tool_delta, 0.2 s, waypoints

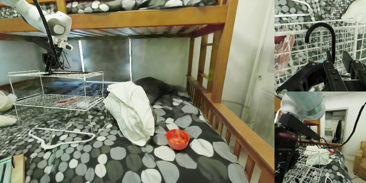R -550 127 858, -45 89 0, -86 -44 27, 27. Camera 502, 0 30 95, 100 1 0

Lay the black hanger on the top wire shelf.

R527511458509494499513
